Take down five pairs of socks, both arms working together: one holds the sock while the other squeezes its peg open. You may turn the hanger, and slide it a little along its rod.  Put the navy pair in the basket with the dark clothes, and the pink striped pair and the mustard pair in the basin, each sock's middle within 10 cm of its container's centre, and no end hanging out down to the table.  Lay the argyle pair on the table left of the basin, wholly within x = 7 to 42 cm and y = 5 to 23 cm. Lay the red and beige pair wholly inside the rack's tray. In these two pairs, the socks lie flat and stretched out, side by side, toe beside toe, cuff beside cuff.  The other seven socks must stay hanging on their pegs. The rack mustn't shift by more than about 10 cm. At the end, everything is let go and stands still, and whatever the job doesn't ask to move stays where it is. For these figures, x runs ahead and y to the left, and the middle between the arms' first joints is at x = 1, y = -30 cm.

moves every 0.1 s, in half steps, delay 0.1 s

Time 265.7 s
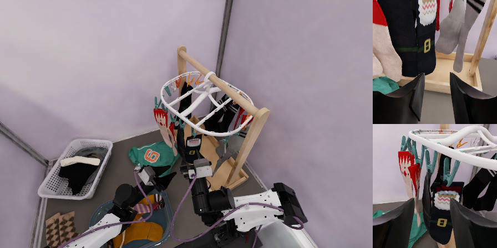C547 R511627338483467593598497517048 L492662335576479561562498422035

R609474530500526526500 L556430538523490475505
R612476532500530526500 L570426540523492475500
R602478525501526524500 L558436533521492476500
R572480515500516522500 L547440528518492477500
R547488507499510517500 L536440528517490479500
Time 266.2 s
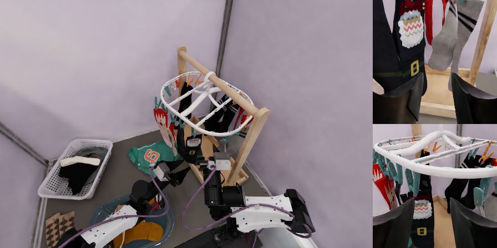C547 R525624342498465594600507505048 L505658339575470559561499421040

R533492505499508513500 L534440527517490479500
R531492504499506513500 L531444524517492481500
R531490504499506513500 L524452521514492482500
R531492504499506513500 L518454520513492484500
R527492503499506513500 L514456519513492484500
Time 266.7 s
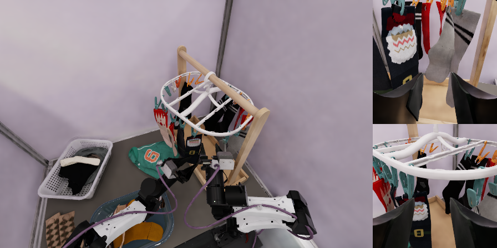C547 R526624342499465594600507504048 L512655342574465557561499421040

R519494501500504511500 L513456516513492484500
R513496501499502508500 L514456514513492484500
R508498501500502506500 L514458514511492485500
R506498500 L509458515511492485500
R504498500 L504460512510492487500
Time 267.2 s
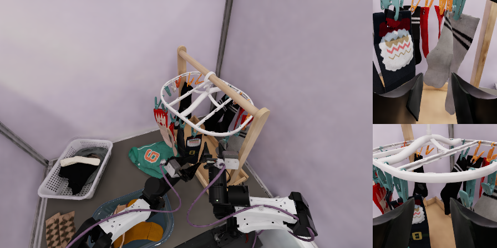C547 R529623342502465594599511502048 L515654343573462556561500421040

L499464513510492487500
L497466512509492489500
L497466512509492489500
L497466512509492489500
L498470510509492489500
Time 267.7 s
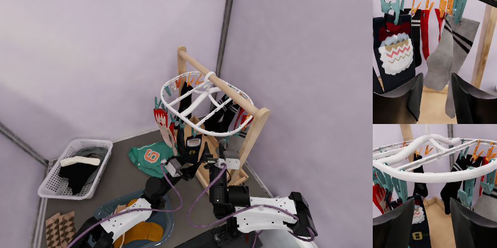C547 R529623342502465594599512502048 L516651344572459557562500421040

L498480504506494492500
L497490501
L497496501
hold
hold
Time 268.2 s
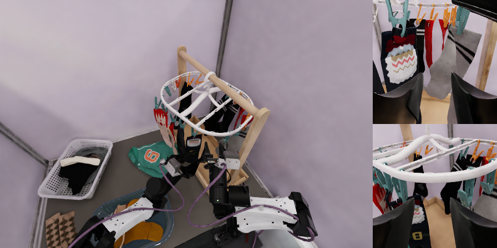C547 R529623342502465594599512502048 L516649344568455557564499423040

hold
L470504498499506502500
L441504497499508502500
L434504492499510502500
R471500507 L423502503499520502500
R448502511500498500500 L433484505501528498500
R431504515 L445482503502534496500
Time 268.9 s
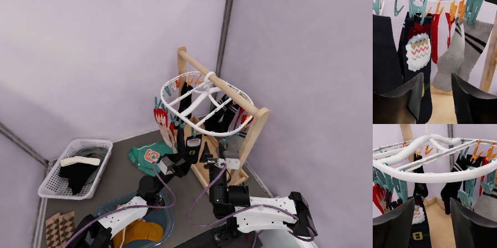C547 R528623343503465594599512502048 L507652347571457556562499422040

R443506511 L465484496501528498500
R459502509499496502500 L480488496501528498500
R471496507502496505500 L489496500500528500500
R475492507501496507500 L488506508497526501500
R468496508 L481514514495522502500
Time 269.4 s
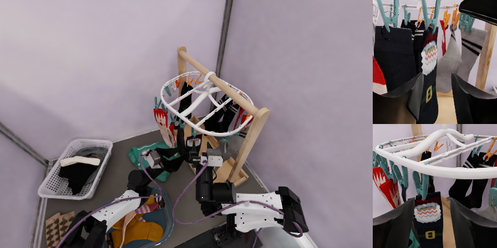C547 R518624345501466594599511503048 L500648350577454544550501413040

R467500506 L483514510493518501500
R467502506 L487510505496518500500
R474500506 L488508504496516500500
R476498505 L486508507496514500500
R481494505503498503500 L483510510495514502500
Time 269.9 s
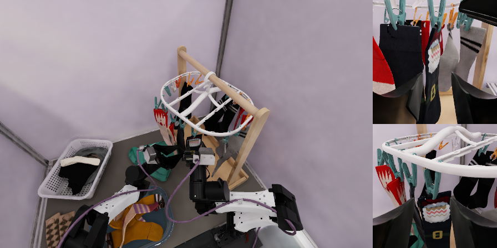C547 R512625346499467595600509504048 L498649352580454538543501410040

R485494505 L486510507495510502500
R488496502 L490510504493508501500
R496494500 L493512501493506501500
R496494500 L495510502493506501500
R496494500 L494512504493504501500
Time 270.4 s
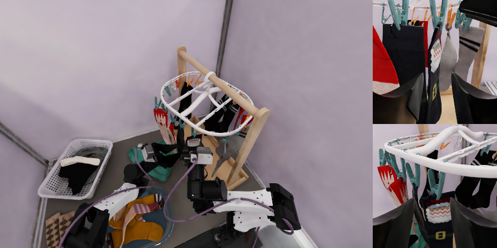C547 R511625346499468595600509504048 L497649352581454535540501408040

R496494500 L494512504493504501500
R496494500 L494510504495502502500
R496496500 L494508504
R497496501 L498506504
R498496499 L501506503
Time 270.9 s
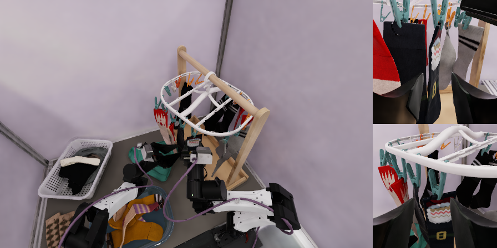C547 R510625347499467595600509504048 L496650352582455535539500408040

R498496499 L502506501
L501504503
hold
hold
hold
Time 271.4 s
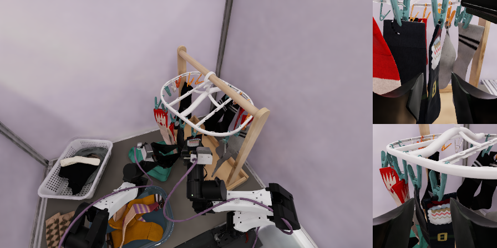C547 R510625347499466594599510504048 L496650353582455535539499408040

hold
hold
hold
R505496513501504503500 L523510512
R510492524503508503500 L544520525
R508494523503508503500 L545522523
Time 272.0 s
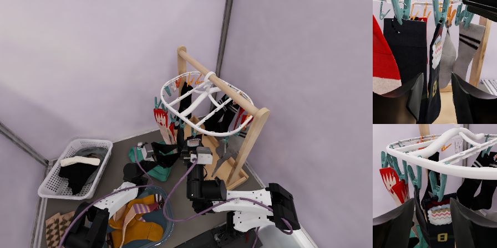C547 R511624348501466594599511503048 L497651355582455535539499408040

R506496533503510503500 L554518522
R501500539503510503500 L554504516
R504500543503512503500 L551488517
R499500539502508501500 L548492516
R497500529 L540500514
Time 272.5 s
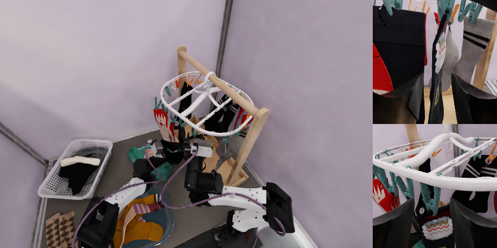C547 R513623355510464593599514494048 L506653358583456534537499407040

R496500524 L535502515
R498500521 L530502512
R497502518 L527498509
R499500517 L526498506
R501498513 L526496506
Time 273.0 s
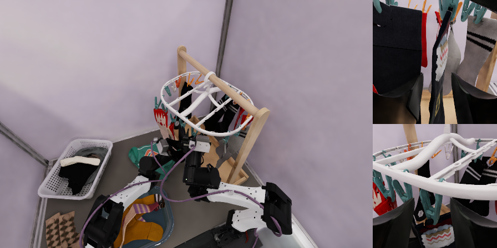C547 R512624359510463593599512494048 L510654361583456535538498407040

R503498508 L520496504
R505496504 L517498501
R506496500 L512498498
R509496499 L510496498
R509496499 L510496498501496498460
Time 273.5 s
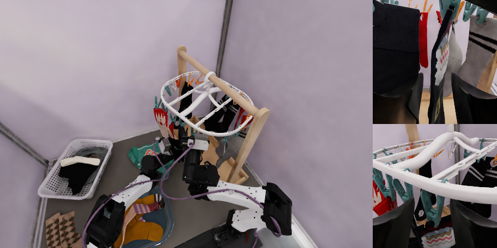C547 R511624360509464593599511495048 L511654362583457535538498408040

R510494498 L510496498501496498460
R509496499 L510496496501498498474
R505498498 L506496496
hold
hold
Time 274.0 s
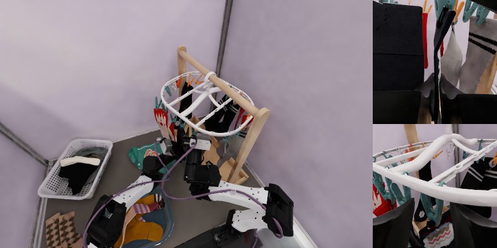C547 R513623360510463593599513495048 L513654361582456536539498408004

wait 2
L496502500
L494506498
L494504498
L494504498
L494504498
L494504498
L494504498
L494506498
L496504498
L498504499
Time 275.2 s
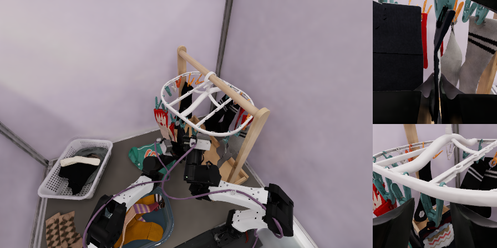C547 R513623360510463593599513495048 L513654361582456536539498408004

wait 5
R500502504
R501502507
R501500507
R500500506
R500500504500500500464
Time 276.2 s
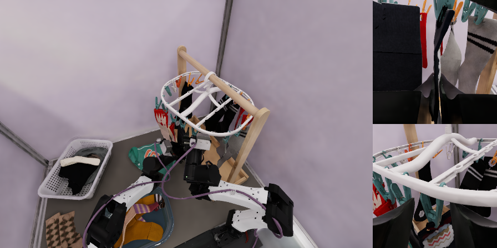C547 R513623360510464593599513494048 L513654361582455536539498408004

R498500504500500500464
R498500504500500500473
R500502504498500499492
R499500502498500499492
R499500502498500499492
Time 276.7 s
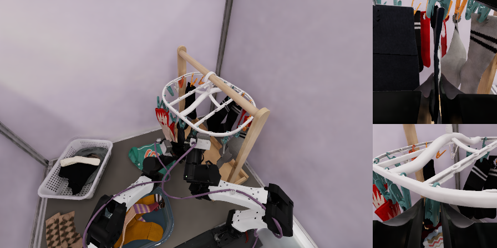C547 R513623361510464593599514494021 L513654361582456536539498408004

hold
hold
hold
hold
hold
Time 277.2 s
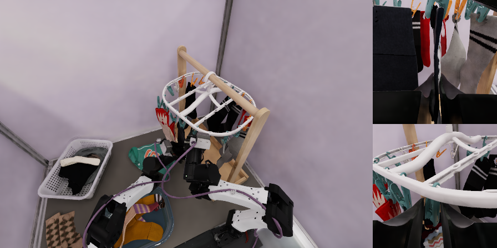C547 R513623361510464593599514494021 L513654361582456536539499408004

hold
R500494496 L498506499
R499488493 L496512498
R498482490 L496518498
R496480488 L494518498
R498484488 L467508486
R499490491 L441502475
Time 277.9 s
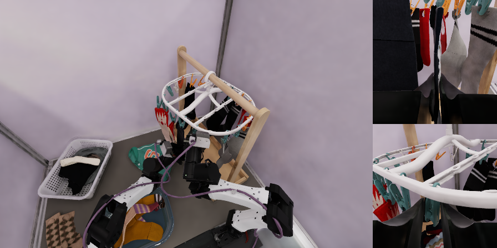C547 R512621360510464593599513494021 L513658360583457536539498408004

R500496494 L416490467
R502498494 L422448470510498496496
R502498494 L417408465518494492496
R502498494 L418402462520492493496
R502500494 L413422459515490495496
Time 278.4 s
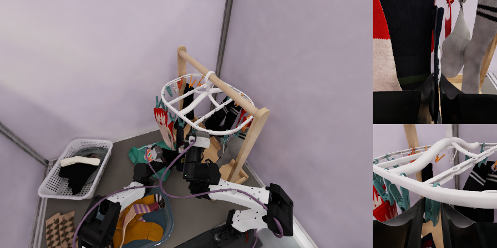C547 R512621360510464593599512494021 L501664357583461540541493409004

R515502491 L402434476511482500496
R528504490501498503490 L398442490507476503496
R535506489 L408446497505474504496
R547510487 L409450505501468507496
R546514489 L408458514499464508496
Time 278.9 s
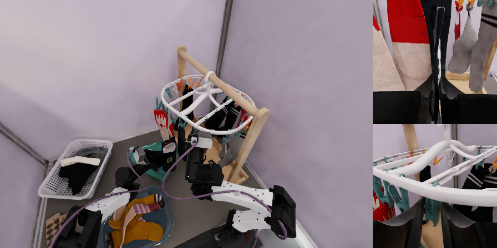C547 R516619358510464593599512494021 L482657354578462549551495414004

R542518494 L410468519496462509496
R539520499 L402470522495458511496
R540524504 L399474523495456511496
R535526504498496495490 L405478521494458510496
R520524504498496495523 L400476521494456510496
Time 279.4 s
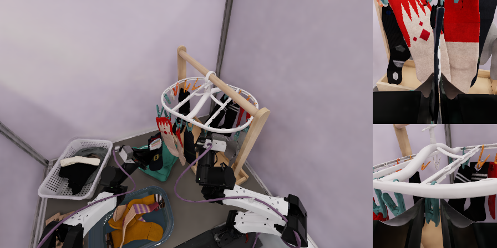C547 R525619356511463592599515494019 L466654357568468566568495427004

R502524505498494495523 L398478521493456512496
R486526507499494493520 L402480518493458512496
R479528509499494491500 L397480518492456514496
R475526509499494491500 L395482517492456514496
R472526510499496491500 L402482516492458514496
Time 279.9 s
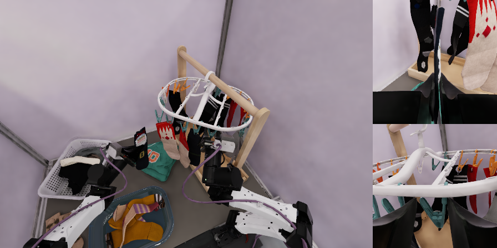C547 R529618355512464592598518494042 L450652361554477581583496444004

R472528488499496491500 L399478514495458513496
R477526467500496494500 L396470515495458513496
R482524454500496494500 L400462512498460514496
R495522450497496492500 L395452513498458514496
R507518453495496491500 L396442511502458516496
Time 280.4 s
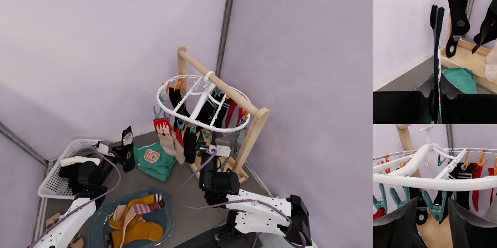C547 R524619350508463593599517498042 L433655364535488593593497464004

R508518456494496489500 L401438509502460516496
R511510468491492485500 L397438507502458516496
R522498479488488482500 L395440508502458516496
R524492488486488481500 L400442506502460516496
R516486492483480478500 L396442506500460515496
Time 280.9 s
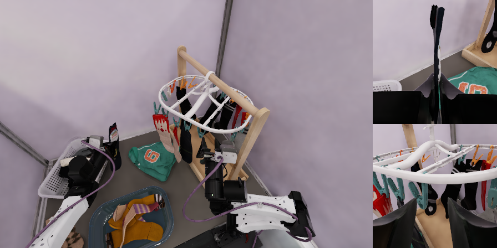C547 R529617344502467595599515503042 L416653367515495599599503485004

R499484493482474475500 L394446506499460517496
R480494496481470468500 L397452507498462516496
R478504495480468466500 L395466508495464517496
R476508494480466464500 L394480510490466518496
R479508493482462464500 L392492509486470518496
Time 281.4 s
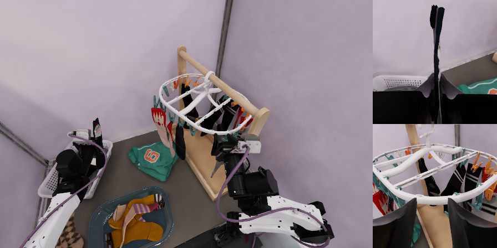C547 R536607342489476597598512514042 L399648369495498600599510505004

R483510493481462468500 L391496507484474517496
R482516490480460470500 L393494503483478519496
R477520488477458471500 L393494501483480519496
R463534491477464473500 L419492501487486516496
R450546494479468478500 L422494500487488516496
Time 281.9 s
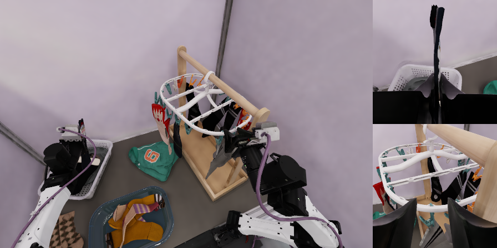C547 R543599340476482595597503525042 L379651370481508598597519517004

R443554496481474483500 L419496501487488516496
R455544499487480490500 L406494502485488520496
R470528500491488496500 L421490502489490517496
R477520503494492500500 L422492500487490516496
R481516503494496500500 L424492501484492517496
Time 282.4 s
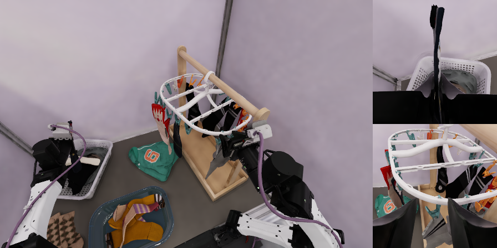C547 R537604340464491593593498536042 L364654370473517595594527522004

R487512505 L412490504483490519496
R491508505 L426490500487492516496
R498504504 L431508499482492518496
L435522501476490522496
L446512504480492522496
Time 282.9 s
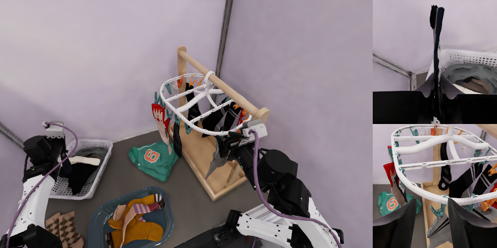C547 R535606340463493593593498537042 L351658371467525591590536523004

R504500502 L460532503474490526496
L474548500468490530496
L482528501476492527496
L492538508474492530496
L505542513472494532496
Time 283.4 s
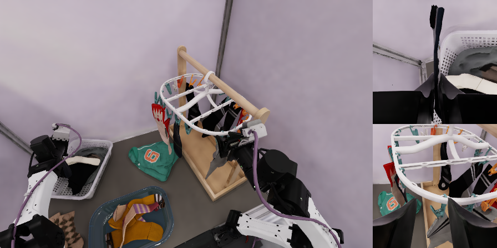C547 R535606340463493593593498537042 L345670371459537583585550519004

R504498500 L508528512477496529496
L508546512472496530496
L504556510469494533496
L500546506473492528496
L503556508471492529496
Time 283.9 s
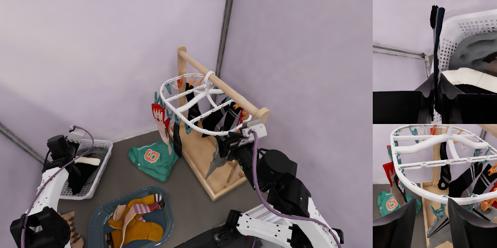C547 R535606340464493593593498536042 L348681373452544576576564510004

L503552508471494527496
L500548506473492528496
L498526506480494522496
L498514506484494522496
L498500506488496519496
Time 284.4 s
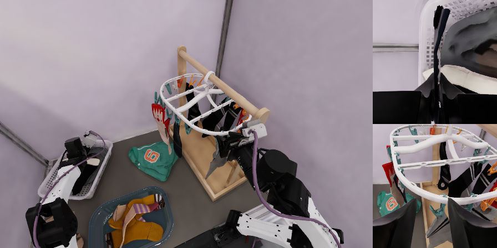C547 R535606340464493593593498536042 L349694374446551567568573500004

L499496508490496520496
L500496511491496516496
L502494512493498517496
L500490511494498515496
L500488511495498513496
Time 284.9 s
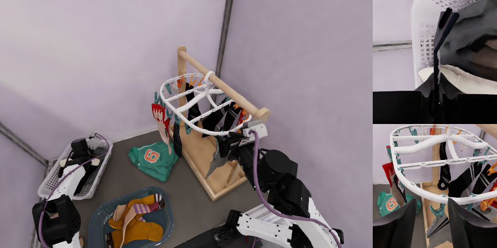C547 R535606340464493593593498536042 L349698374442552562564577495004

L500490511496498514496
L502490512497498512496
L501484509498498510496
L501480509501498509496
L500476511501498507496
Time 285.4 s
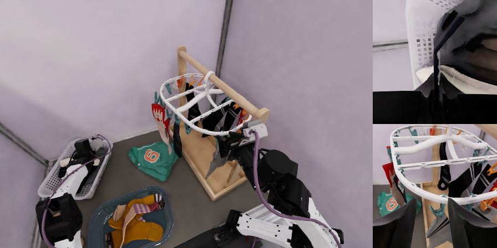C547 R535606340464493593593499536042 L349701374440553560561579492004

L500474511503498508496
L500474511503500508496
L501478507502500505496
L502484505
L500488504
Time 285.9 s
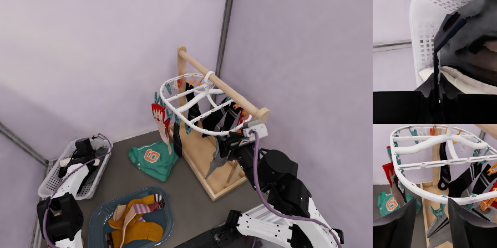C547 R535606340464493593593499536042 L350698375438551560559580493004

L499496502
hold
hold
hold
hold
L500502500500500500532
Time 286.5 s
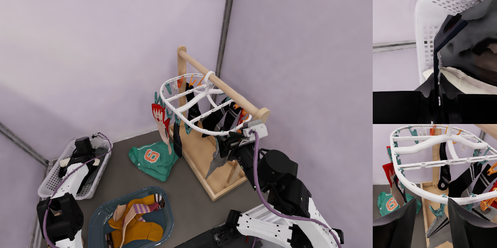C547 R535606340464493593593498536042 L349697375438550560559581494004

L500502500500500500532
L500504500500500500528
hold
hold
hold
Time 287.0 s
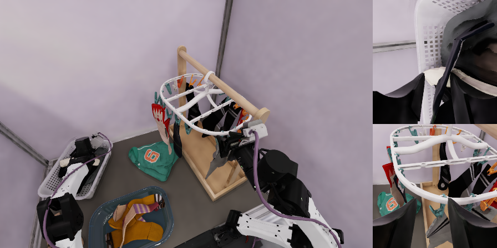C547 R535606340464493593593498536042 L349697375438550560559581494036

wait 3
L518464482
L539426464
L560400449504502495500
L575370438510504491500
L555380451515502491500
L553404455521504485500
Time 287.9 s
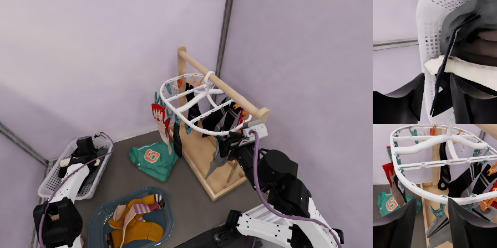C547 R535606340464493593593498536042 L359685370440550563559580493036

L559440457522508479500
L557474461516510478500
L572458472524514473500
L581438477534516471500
L569438479533514473500
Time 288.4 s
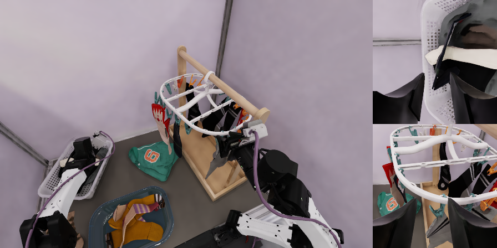C547 R535606340464493593593498536042 L369681364448551569567574496036

L574432479538516470500
L579432481541516469500
L569448481533514473500
L577442482536516470500
L581436482539518469500
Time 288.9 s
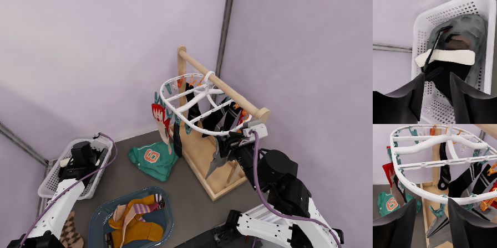C547 R535606340464493593593498536042 L381673361460545580577564502036

L570446482534516471500
L578438480536518470500
L582432480539518469500
L571446480533516473500
L576442478536518472500
